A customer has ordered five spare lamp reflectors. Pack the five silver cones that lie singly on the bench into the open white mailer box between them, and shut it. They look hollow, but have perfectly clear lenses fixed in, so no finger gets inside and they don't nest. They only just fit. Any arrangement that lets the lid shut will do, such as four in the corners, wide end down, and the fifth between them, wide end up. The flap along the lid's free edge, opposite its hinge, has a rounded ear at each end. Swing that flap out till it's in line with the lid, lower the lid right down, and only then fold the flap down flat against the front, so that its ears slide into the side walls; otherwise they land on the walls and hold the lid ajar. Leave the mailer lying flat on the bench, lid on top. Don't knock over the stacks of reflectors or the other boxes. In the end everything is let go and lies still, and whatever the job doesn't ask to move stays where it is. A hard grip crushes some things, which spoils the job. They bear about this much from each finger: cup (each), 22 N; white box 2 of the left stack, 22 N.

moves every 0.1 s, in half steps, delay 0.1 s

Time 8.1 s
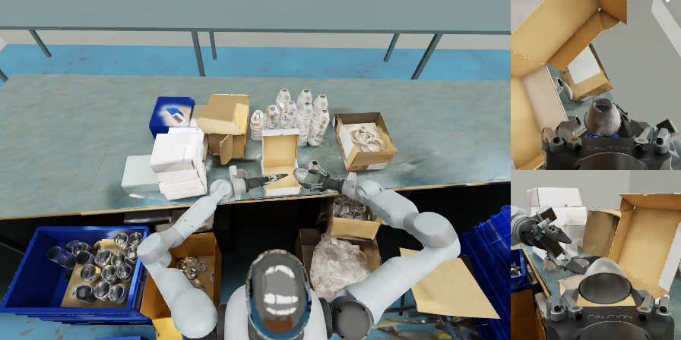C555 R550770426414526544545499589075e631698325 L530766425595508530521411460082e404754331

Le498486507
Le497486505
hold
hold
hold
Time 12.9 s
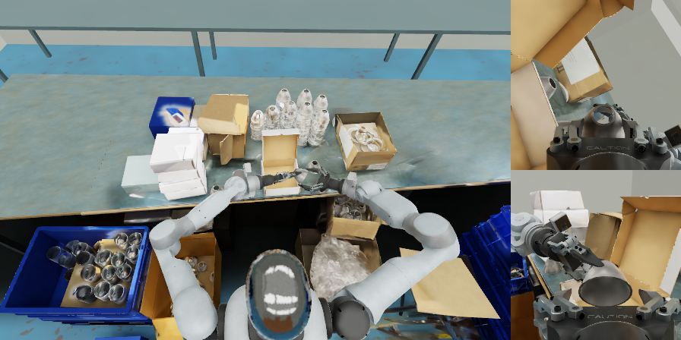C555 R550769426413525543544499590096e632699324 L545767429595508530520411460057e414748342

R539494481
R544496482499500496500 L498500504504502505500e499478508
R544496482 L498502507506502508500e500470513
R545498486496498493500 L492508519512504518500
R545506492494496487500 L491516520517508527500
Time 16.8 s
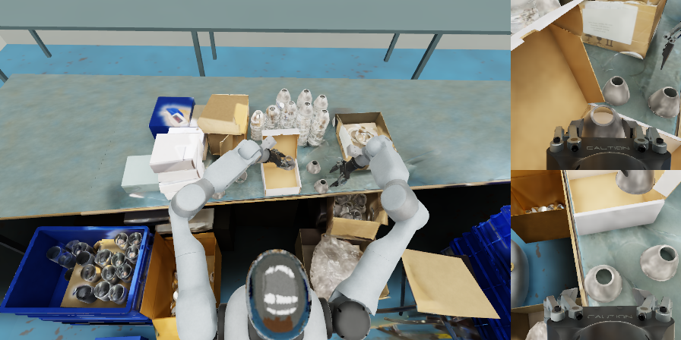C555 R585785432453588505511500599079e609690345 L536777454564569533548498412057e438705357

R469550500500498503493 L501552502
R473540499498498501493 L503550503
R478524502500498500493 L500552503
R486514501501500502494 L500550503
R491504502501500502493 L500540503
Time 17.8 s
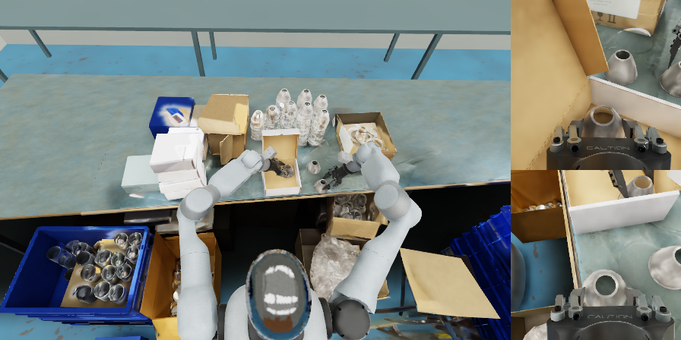C555 R579795432453588505511500599057e607694348 L536796455563570533547499412058e442715359

R498498501501500502493 L498496501
R500500500500500500495
R497498500500500500495
R497498500500500500506
hold
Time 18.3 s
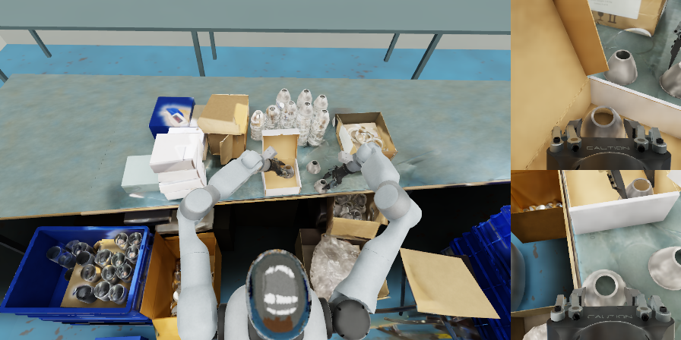C555 R579795432453588505510500599056e607694348 L536796455563570533548499412062e442716359

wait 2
L500492500
L500484500
R500494500 L498460501
R500490500 L497444500
R498484501 L485438494499492498500
R497482500 L472446484497486500500
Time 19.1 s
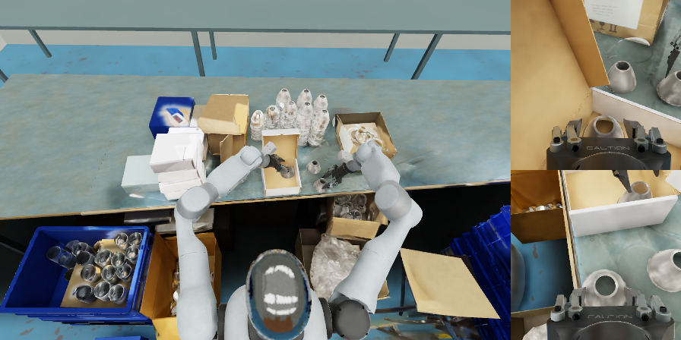C555 R579794432453588505510500599056e607693347 L535787455562570534550498413062e439711358

R492474499 L457464473494480502500
R486468499500496500500 L452476467493474501500
R477466498 L448488462493472501504
R472468500500496500500 L446490462494474502500
R466468499500494500500 L448490462494474502505e457462473
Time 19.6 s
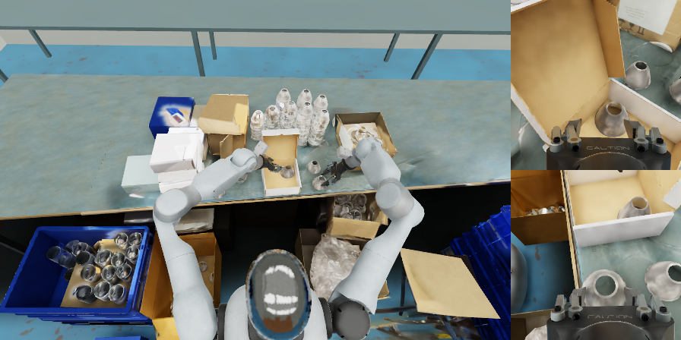C555 R576787432453588504509500600056e606689347 L521779450552573545569495428064e424705352

R464466501 L446494462493472501500e464454472
R463466502498494501500 L441502463493472504500
R462468500498494501500 L437508464493472504500
R463470505500496500500 L442506464493474504505
R463470502500494500500 L444504466494472502505e475472476
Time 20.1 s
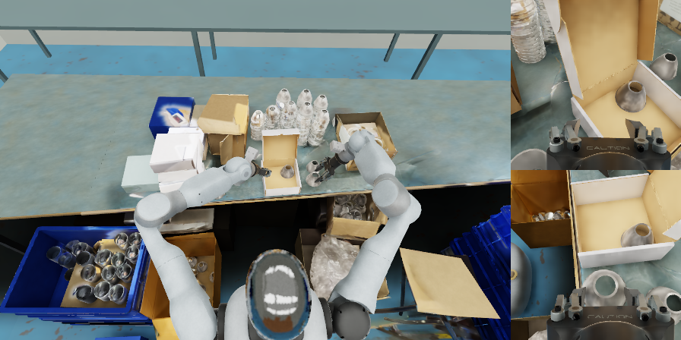C555 R567779433453588502504500600056e603685347 L505778442537577552586493450068e414699345

R462472500501494502500 L442506467494472502506e479470478
R463472502501496502500 L438512465493472504500
R463476502500496500500 L438514468493470504500
R460478502500494500500 L439512470494472502500
R463480502 L439512470494472502500
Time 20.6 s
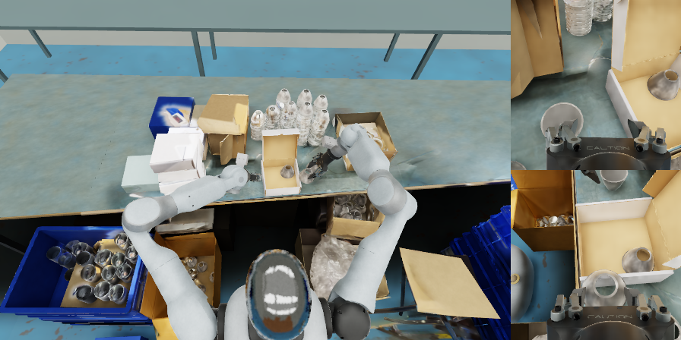C555 R557772433453588500500500600056e598682348 L490779434520581556597493476074e407694340

R465480505500496500500 L436512470494470502500
R463490505 L439510470493472501500
R463498505500496500500 L436512472491472502500
R466506502500494500500 L436512475493470504500e474530487
R464506504 L437510474494470502500e473540489
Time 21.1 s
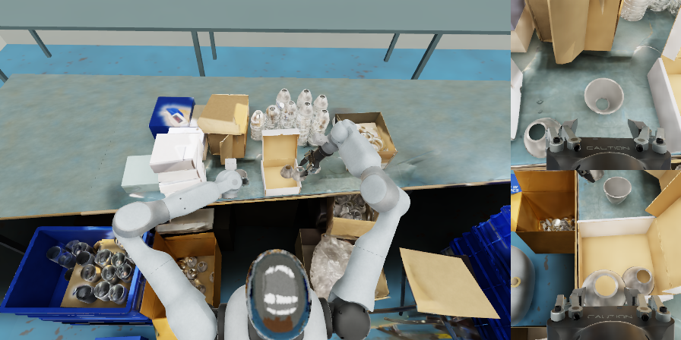C555 R548769434453588498496500600056e593681350 L473782427503584554600494504074e402694336

R466510502498496501500 L443510474494472499500
R473512502 L448504481496476501500
R483512501 L462504485496482501500
R488508502500498500500 L468504490497486503500e489526496
R491506502 L471504490497486503500e489530496
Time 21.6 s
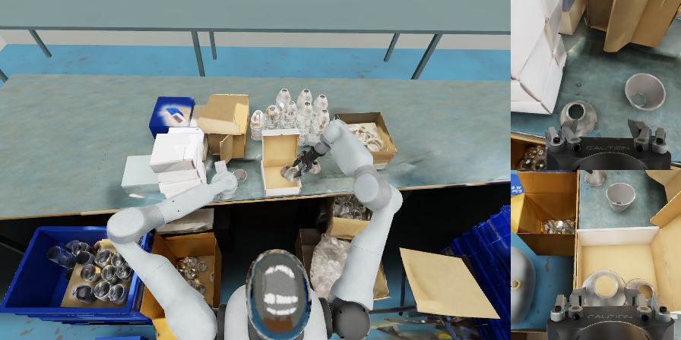C555 R541772434453588496493500600056e590683353 L460783422490587549597496526074e398699333

R491506502 L477504491497488500500
R496506501 L481500495499490498500
R496504501 L483502496500492500500
R496504501 L487502497498494501500
R493504501 L489502496498494501500
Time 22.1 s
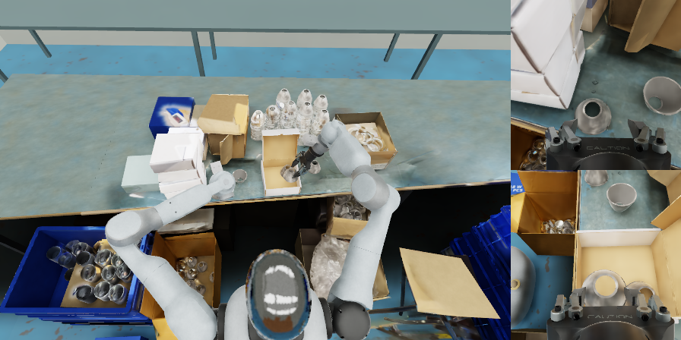C555 R539773435453588496492500600056e589683353 L454784420485587546594497535074e396703332

R493506501 L486502496498494501500
R493506501500498500500 L486502496497494500500
R494506499 L487502497e495510497
L491500502e496510498
hold
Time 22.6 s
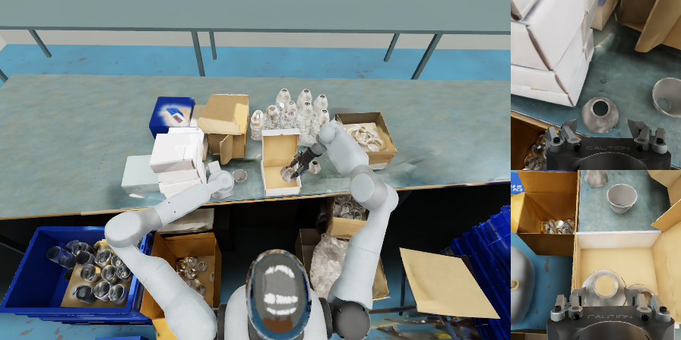C555 R538773435453588496491500600056e588684354 L452784419483588544592498539074e395703332

hold
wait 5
R502504499 L498510504
R503510497 L495520509
R505526496 L493540516
R505540496 L489552522
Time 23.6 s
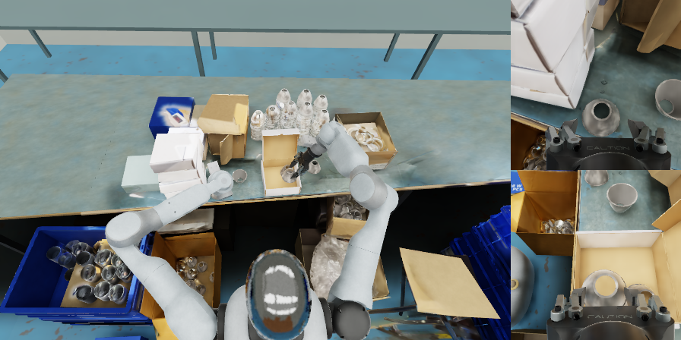C555 R538775435453588496491500600056e588684354 L451786421483588545592498539074e395705332

R505552496 L488550520500500500495
R505556496 L490540519500498500495e504532507
R507556496 L496526511500500500493e504528507
R506554498 L501516507500500500495
R506544498 L502504506500500500493
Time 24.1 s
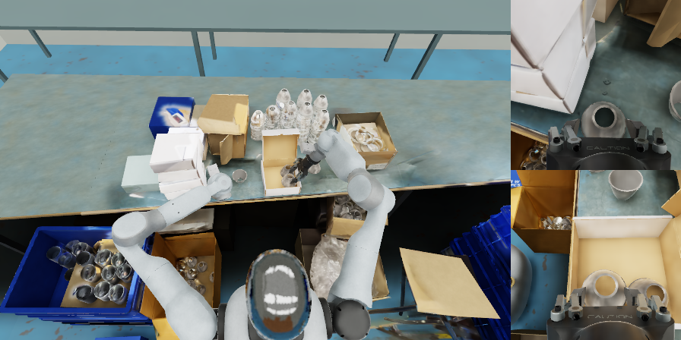C555 R538787435453588496491500600056e588689356 L448797425483588544592498539068e396711334

R506536498 L501502502500500500493
R504522499 L503500500500500500493
R504516499 L503500500500500500493
R504508502500500500514 L502500499500500500493
R504504502500500500505 L502500499500500500493
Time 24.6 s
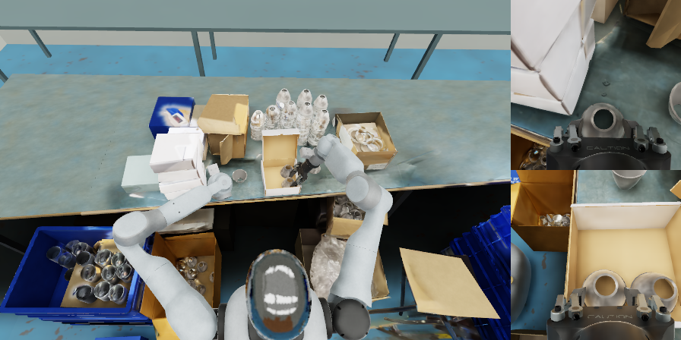C555 R539793434453588496491500600057e588693357 L448797425483588544592498539058e396711335

L502500499500500500493
L502500499500500500495
L500500500500500500495
L500500500500500500506
hold
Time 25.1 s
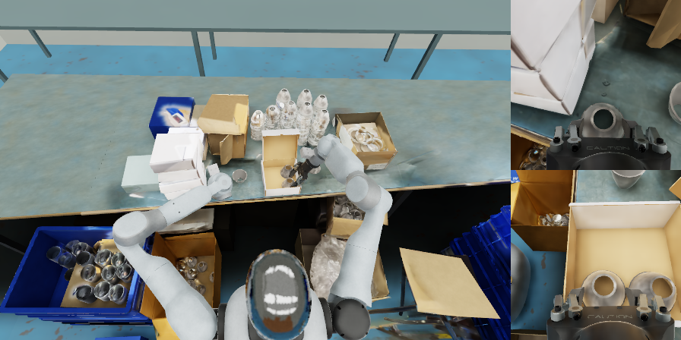C555 R539794434453588496491500600061e588693357 L448797425483588545592498539056e396711335

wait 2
R500494500
R499488498
R500476500 L500490500
R501468502 L500482500
R503460503501502502500 L510466502500508500500
R504456505501504502500 L515456503500514500500
R509458505501510502500 L528454506502524499500e488498489
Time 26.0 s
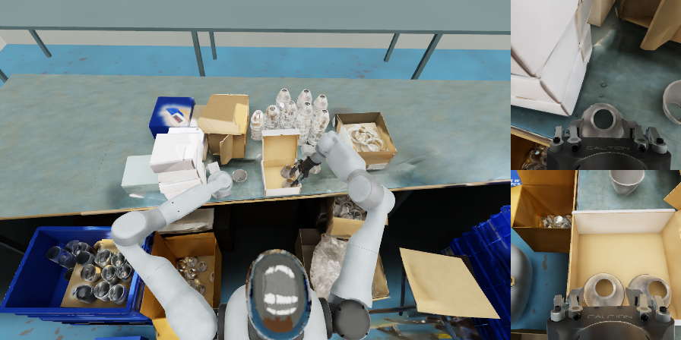C555 R540787434453588496492500600061e589690356 L450792425484588545593499536056e396710334

R514464507503514503500 L536464506502532499500e488504489
R520476509504518505500 L541470505502536499500
R524484511504522505500 L542470504500536500500
R528492508502526506505 L542470507500536500500
R528494508504526507505 L544474510502536499500
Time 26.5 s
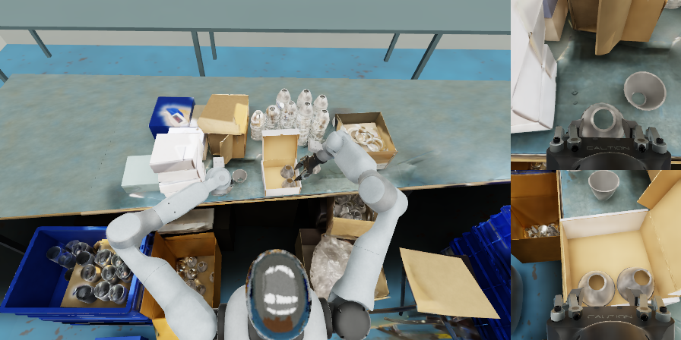C555 R544781437450586506508497600061e595685351 L460784426499588547600498505056e395707332

R528498508504526507506 L544476510502536499500
R526496510502526506500 L546476509500536500500
R529498510504526505500 L546478509500536500500e530402502
R527498511505526506500 L543482509501536502500
R528500508504526507505 L533488509501536504500
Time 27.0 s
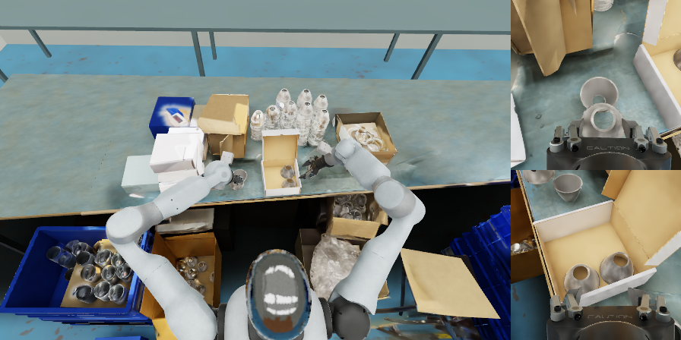C555 R552780440448583522532495594068e605683345 L473777428517588545595497470056e399696333

R528500508502526506500 L536492506500536503500e559408506
R527502511502526506505 L537492511500534503500
R527502511504524507500e539512475 L539494512500534503500
R527502511504524507500e538516474 L543494511501536502500
R524502511504526507500 L544492513501536502500
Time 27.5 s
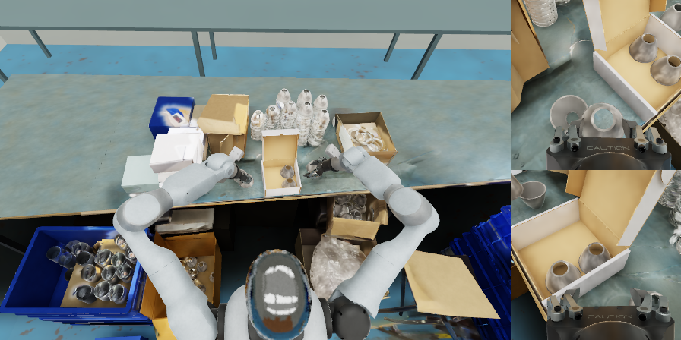C555 R560781444451579537554494584074e614684339 L485775429530588537579498439056e412678336

R520504509504526507500 L546496512500534500500e549482522
R523502509505526506500 L547496513500534500500e557480523
R522502511505526506500 L541498513501536502500
R522502511504524507500 L543498514503536500500
R523504509504524507500 L545500514500536500500
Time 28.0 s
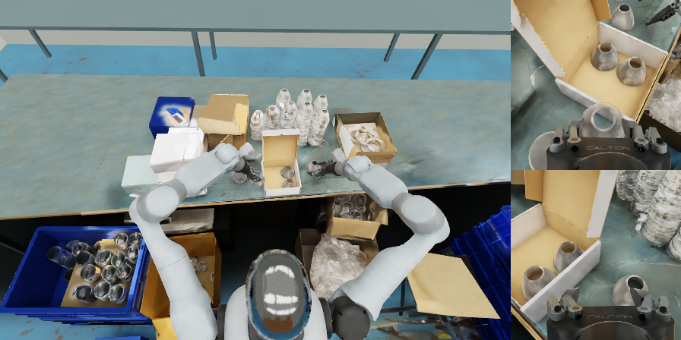C555 R567783447457574551573495568074e621687333 L498775430541588524554498416056e424676341

R526506510502526506500 L547500513500536500500e565504529
R521508506502524506500 L544500516501532502500e561508527
R516504507502518506500 L533502515501528502500
R511504504501514504500 L529500513502520499500
R509500505503510503500 L523498512502516499500
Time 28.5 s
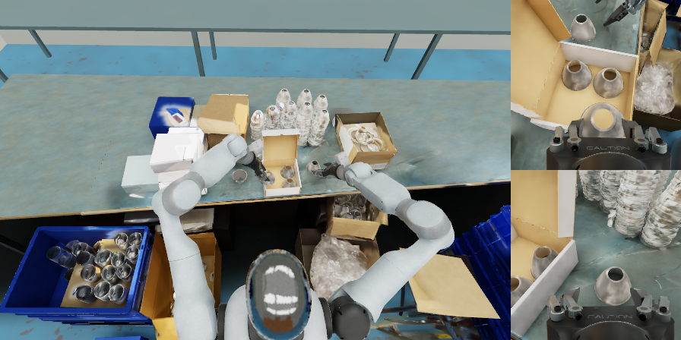C555 R573784449466571561586498551074e624689330 L510775432546588510526498403056e437679348

R503500503503508503500 L522498508500516500500
R505502503501508502500 L516500507501512502500
R501500502501506502500 L512498508503510500500e505522512
R504498502501506502500 L511500504500510500500e500528513
L509498505499506498500
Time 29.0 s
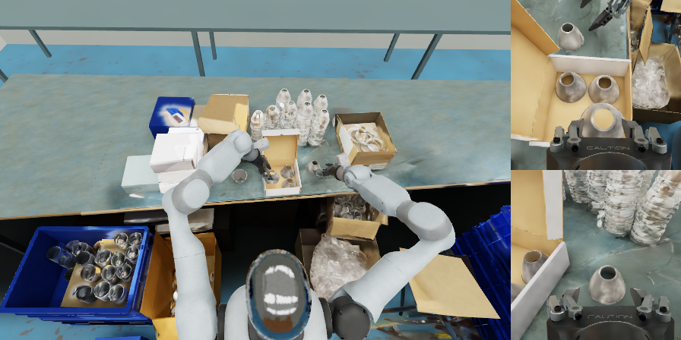C555 R575785450469570564590499544074e625690330 L514776433547588505513498401056e442683351

R503500503501504502500 L511496507502506499500
R504500505503506503500 L514498504502508499500
R504500502 L511500501500508500500
L504500505e498516507
L498498504e491514505
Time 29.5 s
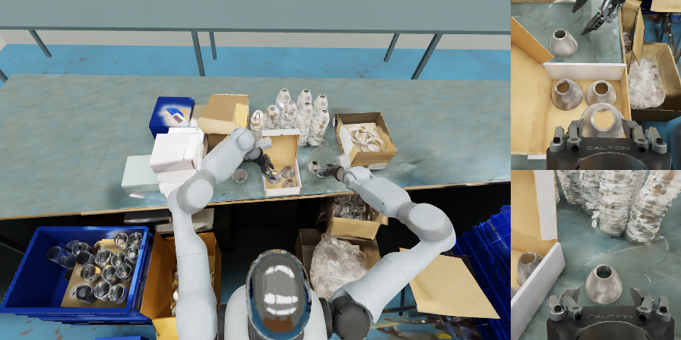C555 R577786450471569566591499541074e626691329 L517775433547588502507498400056e444686353

R498496501
R498496501
hold
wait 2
R496508508 L499506498
R494516518 L500510497
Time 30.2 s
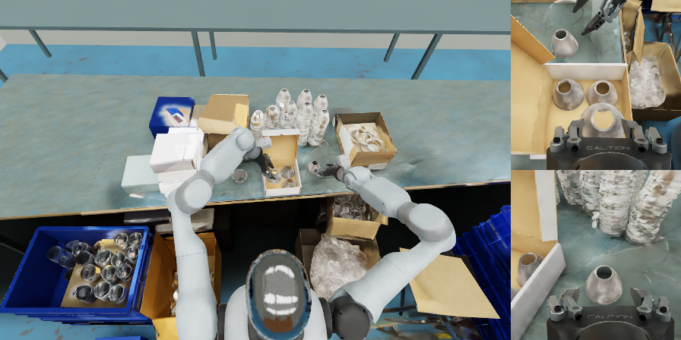C555 R576785451470569566591499541074e625692330 L517775434547588502507498400056e443688354

R488532530 L500526497
R486540540 L499538498
R486540537499502498495 L497550497e483540511
R490532532500502500495 L496554498e483546511
R495520522500500500493 L502550499
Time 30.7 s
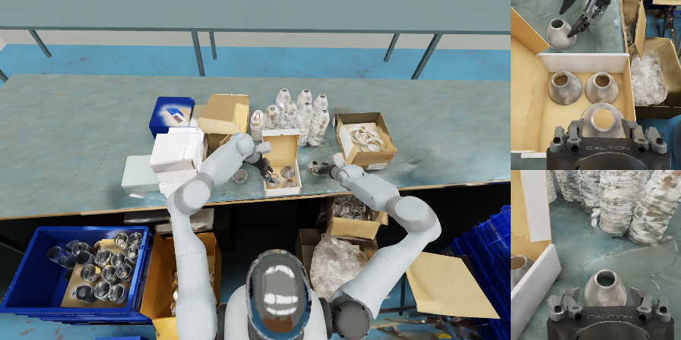C555 R573793458471569566591500541071e620695338 L516784433547588502507499400056e442693355

R500516513500500500495 L503546500
R501506507500502500493 L501538502
R498502501500500500493 L500532500e494532505
R498500501500500500493 L498522501e491528505
R498500501500500500493 L501512502
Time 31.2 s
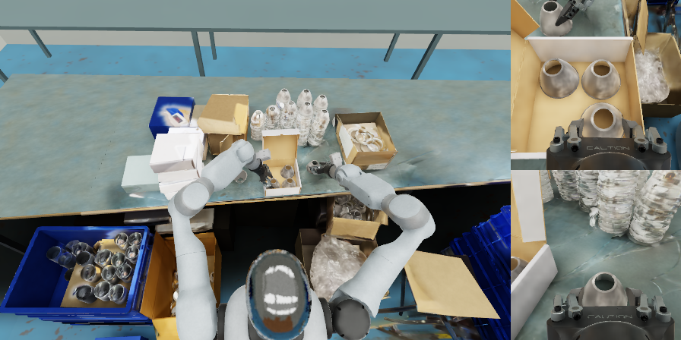C555 R572795461471569566591500541061e618697340 L516795433547588501506498400056e440700356

R498500501500500500493 L501502504500498500514
R500500500500500500493
R500500500500500500493
R500500500500500500495 L503500500500500500493
R500500500500500500495 L504500499500500500493
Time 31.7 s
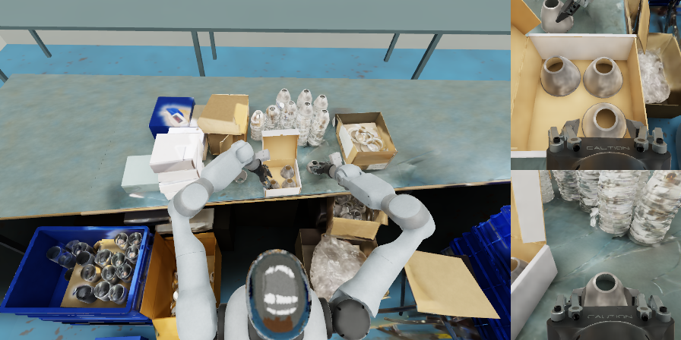C555 R572795461471569566591500541055e618697341 L516795433547588502507498400068e439702357

R500500500500500500506 L503500500499500498494
hold
hold
hold
hold
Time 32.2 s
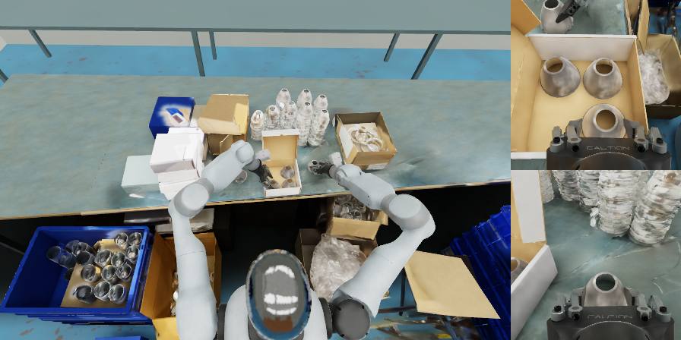C555 R572795461471569566591500541055e618697341 L516795433547588501507498400062e440702357

hold
L500492500
L500484500
R500492500 L498460501
R500482500 L497442500
R494460492 L488444502503488497500e459478485
R486446483 L480458501505478496500e439482480
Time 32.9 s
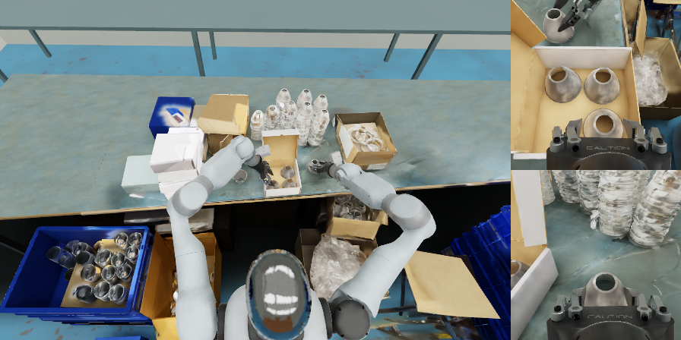C555 R572793461471569566591499541055e618696340 L516787434548588503509498400061e438698355

R473440473 L472480494505474496508
R466444465 L475492492506470495508
R473462473 L480502488502480496506
R470466470 L480502488502480496507
R464462462 L472498497506468495506e452484472
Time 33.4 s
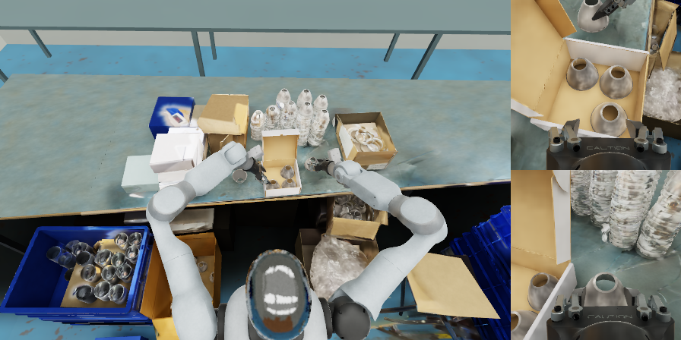C555 R566781455471569567592499540055e621689334 L510782434548586518532502405069e423696349

R451458460 L462500492506464492509e446482466
R448462462 L463504489506466495506
R448472462e508494488 L463506489505464496509
R445478465e506498492 L468502490505464493507
R441486469 L470502488505466493510e471488474
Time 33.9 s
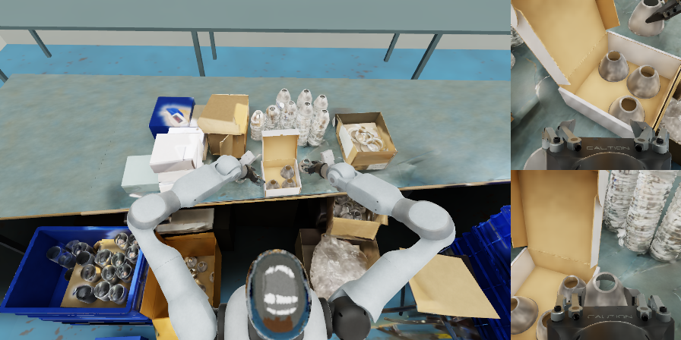C555 R556772446471569567592499540055e623685330 L500782435543581540563505422082e410695342

R437488471500496500500 L467502491505464493507e479478478
R434494479 L464502494507464496508
R435498486 L461508490506464495505
R435506494 L467506491505466493505
R436508501 L468504493506466492500e491502492
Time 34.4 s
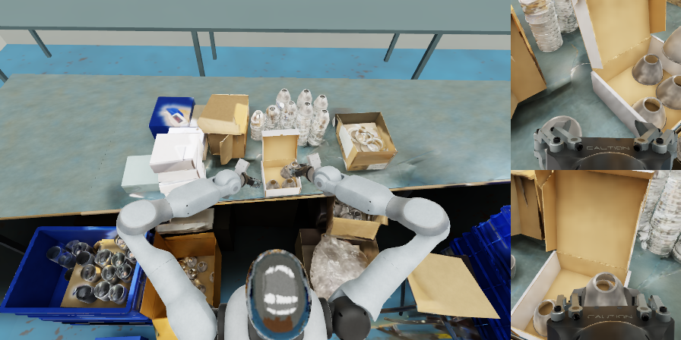C555 R541771441471569567591499541055e619683333 L491782434530575558586505449093e404695338

R438510509 L467504494508464494500e495506497
R441508520 L462510492506464495500
R448508525 L468510493505466493500
R456504526 L472506494503470495500
R469502523 L482504497503478497500
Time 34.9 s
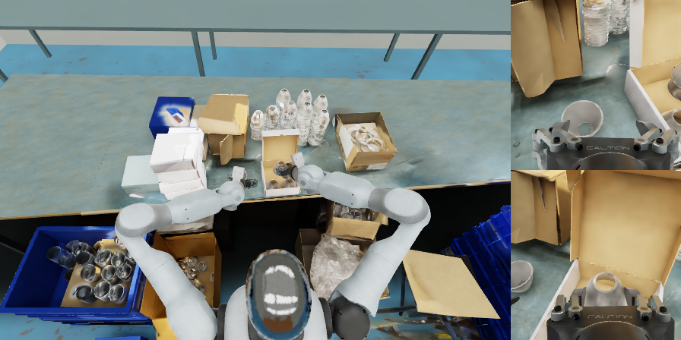C555 R526773444470569566591499542055e609683342 L482783434513570570598502480095e403698337

R477502519 L487504497503482497500
R480502516 L487506497503484497500e498522504
R481500515 L487506497503488497500e497522503
R486500514 L490504498503490497500
R489500512 L489500499502490499500
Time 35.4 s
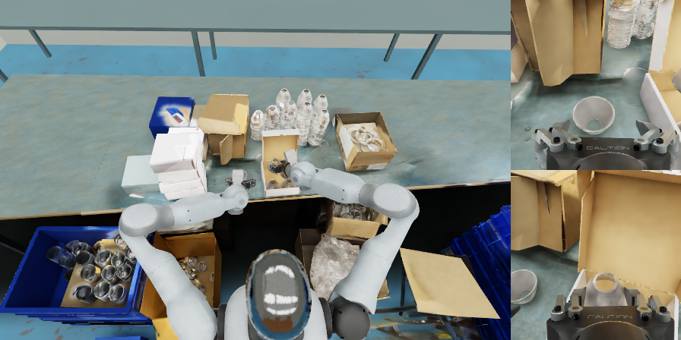C555 R520773449470569566591499542055e603684347 L479784434503567574600500496095e403702339

R492502506 L495502497500494500500
R489500506 L496502498502494499500
R489500509 L493504498502492499500
R489500509 L493504498502492499500
R494500505
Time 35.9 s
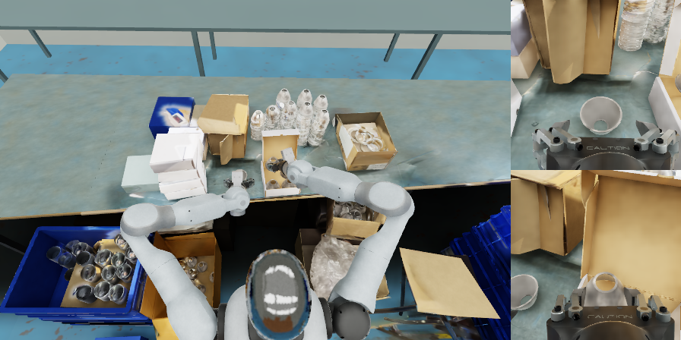C555 R518774451470569566591499541055e600685348 L477784434498566575600499503095e404702340

hold
hold
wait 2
R499506498498498501500 L499510508
R500512497 L498518517
R503526500 L497528534
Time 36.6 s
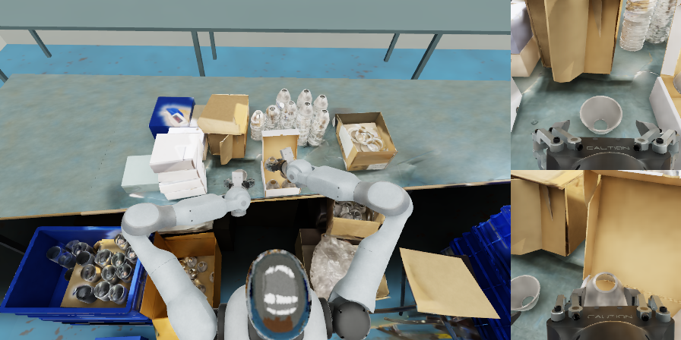C555 R516774451469569566591500542055e599685349 L477785434498566575600498504095e405704341

R503540500499500498500 L493538545
R504552499 L491538543498498501495
R503554500 L489530537498498501495
R504556502 L493518526500498500493e505522506
R501554502 L493512516500498500493e500520503
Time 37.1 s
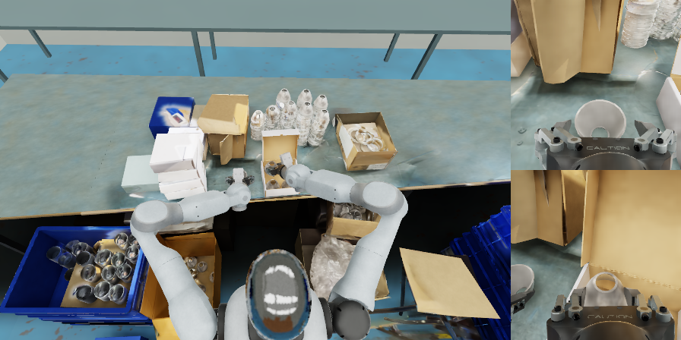C555 R516784451469569565591500542055e598690352 L477793443498567575600498504091e409708344

R503544503 L496504508500500500493
R503534503 L497498505502500499493
R504522502 L497500503502500499493
R503516500 L496500501500500500493
R501508502502500499514 L497500500500500500493
